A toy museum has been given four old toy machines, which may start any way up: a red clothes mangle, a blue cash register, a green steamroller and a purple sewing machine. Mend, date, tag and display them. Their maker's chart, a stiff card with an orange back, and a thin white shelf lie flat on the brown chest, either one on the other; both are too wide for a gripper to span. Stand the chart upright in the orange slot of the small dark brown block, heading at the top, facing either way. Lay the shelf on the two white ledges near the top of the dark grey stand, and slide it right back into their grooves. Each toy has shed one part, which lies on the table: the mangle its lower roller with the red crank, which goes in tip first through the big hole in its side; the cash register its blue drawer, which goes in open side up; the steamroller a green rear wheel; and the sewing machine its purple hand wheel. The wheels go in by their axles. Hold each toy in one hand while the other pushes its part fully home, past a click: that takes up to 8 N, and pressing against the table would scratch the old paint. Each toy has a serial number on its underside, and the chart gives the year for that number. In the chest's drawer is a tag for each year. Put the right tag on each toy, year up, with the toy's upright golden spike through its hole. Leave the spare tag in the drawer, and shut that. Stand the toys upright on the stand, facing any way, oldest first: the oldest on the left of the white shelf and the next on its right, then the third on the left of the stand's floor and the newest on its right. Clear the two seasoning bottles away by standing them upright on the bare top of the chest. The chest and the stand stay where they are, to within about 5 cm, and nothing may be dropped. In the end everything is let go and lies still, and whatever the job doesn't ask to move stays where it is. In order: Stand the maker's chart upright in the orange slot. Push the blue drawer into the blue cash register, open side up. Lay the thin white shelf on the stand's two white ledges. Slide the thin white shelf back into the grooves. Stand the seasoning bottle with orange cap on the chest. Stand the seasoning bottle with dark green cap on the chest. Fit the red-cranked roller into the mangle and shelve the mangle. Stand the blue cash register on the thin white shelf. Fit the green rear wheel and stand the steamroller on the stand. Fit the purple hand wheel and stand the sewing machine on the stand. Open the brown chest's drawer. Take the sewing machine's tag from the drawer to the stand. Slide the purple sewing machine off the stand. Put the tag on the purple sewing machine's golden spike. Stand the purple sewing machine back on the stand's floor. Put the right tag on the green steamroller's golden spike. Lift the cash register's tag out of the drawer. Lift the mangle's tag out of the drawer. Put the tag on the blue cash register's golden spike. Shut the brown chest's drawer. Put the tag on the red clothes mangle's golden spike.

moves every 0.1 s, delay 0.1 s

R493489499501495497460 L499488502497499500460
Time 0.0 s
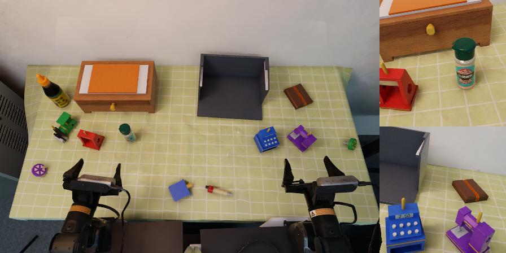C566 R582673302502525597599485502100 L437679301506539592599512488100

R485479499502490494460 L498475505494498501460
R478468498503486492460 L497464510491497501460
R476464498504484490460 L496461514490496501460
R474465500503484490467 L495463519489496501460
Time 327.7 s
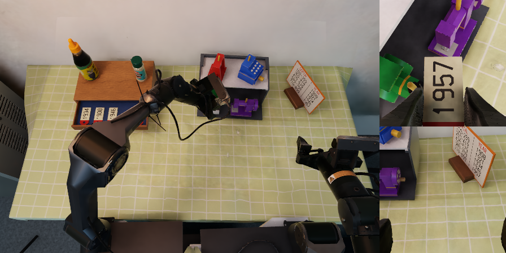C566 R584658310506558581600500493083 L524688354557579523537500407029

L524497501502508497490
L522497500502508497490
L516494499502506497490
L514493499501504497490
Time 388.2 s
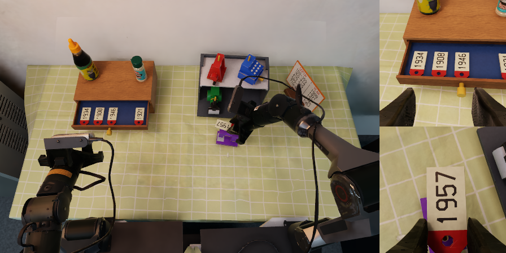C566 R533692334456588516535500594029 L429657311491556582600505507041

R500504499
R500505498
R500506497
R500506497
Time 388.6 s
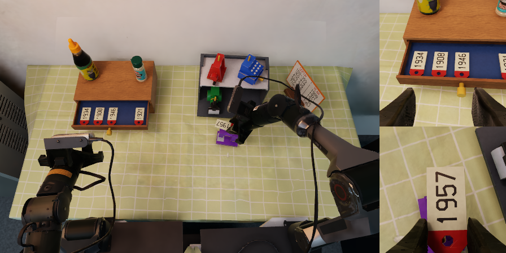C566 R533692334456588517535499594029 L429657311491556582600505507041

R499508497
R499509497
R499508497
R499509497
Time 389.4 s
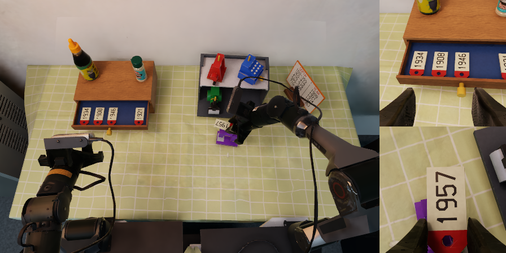C566 R532694335455587519535498594029 L429657311491556582600505507041

hold
hold
hold
R500501499
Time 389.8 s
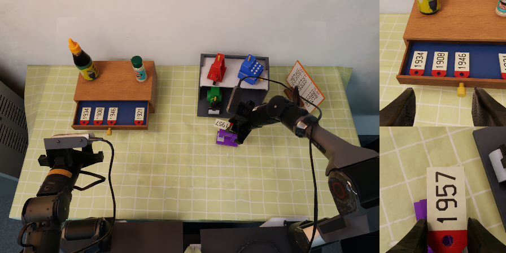C566 R532694335456588519535498594029 L429657311491556582600505507041

R500499499
R500497498
R500495498
R500494499
R500494496
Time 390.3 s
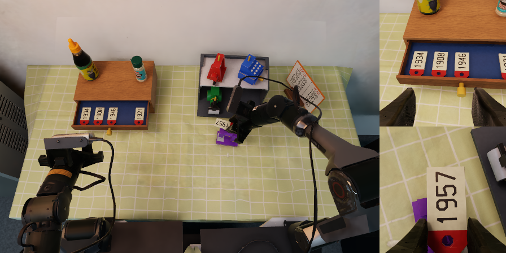C566 R533694336456588519535497593029 L429657311491556582600505507041

R500495494
R501495493
R501496491
R501498492
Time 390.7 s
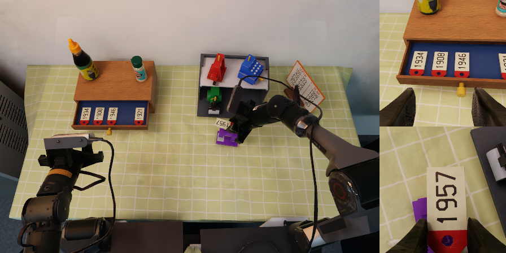C566 R533693336456588519536497593029 L429657311491556582600505507041

R500499494
R500500495
R500500496
R499499496
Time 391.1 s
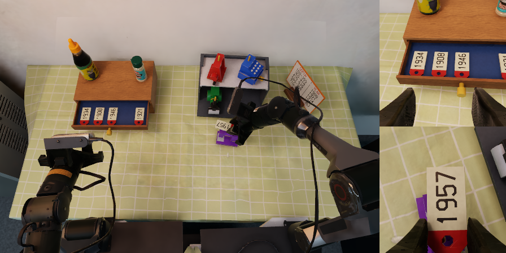C566 R533694334457588518535498594029 L429657311491556582600505507041

R499499496
R499499496
R499499496
R499499496
R499499497
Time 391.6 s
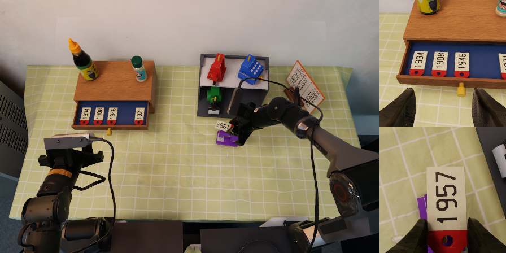C566 R533694334456588518535498594029 L429657311491556582600505507041

R499497499
R499497501
R500498501
hold
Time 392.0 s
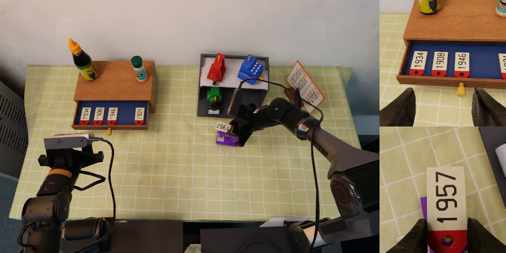C566 R533694333456588518535499594029 L429657311491556582600505507041

hold
R500500500
R500502500
R500503500
R500504500
R500505501
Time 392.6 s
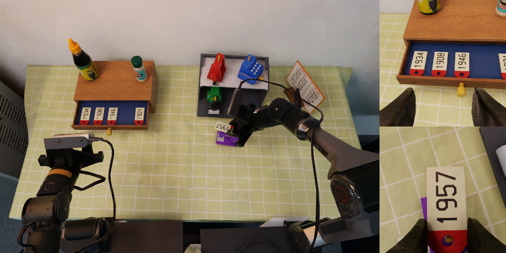C566 R533694333456588518535498594029 L429657311491556582600505507041

R500505501
R500508500
R500511500
R500513500
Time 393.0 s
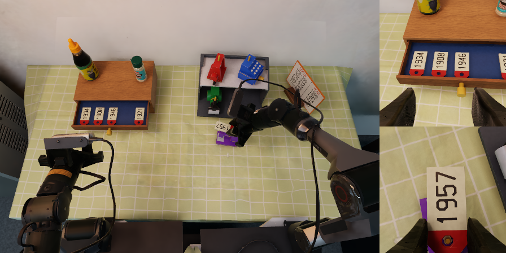C566 R533694333455587519535498594029 L429657311491556582600505507041

R500514500
R501511500
R501509500
R501507500
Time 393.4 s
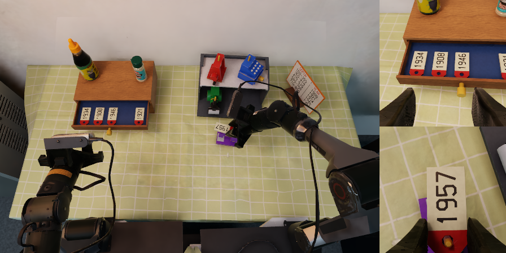C566 R532696333455587519535497594029 L429657311491556582600505507041

R501506500
R501506500
R501506500
R501505500
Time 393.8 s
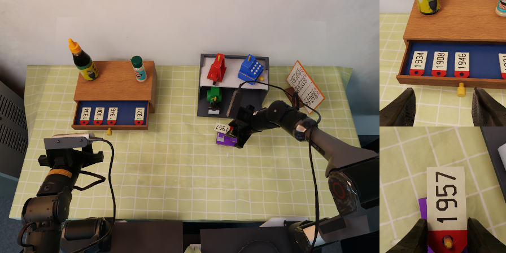C566 R532697333455587519534498594029 L429657311491556582600505507041

R500503500
hold
hold
hold
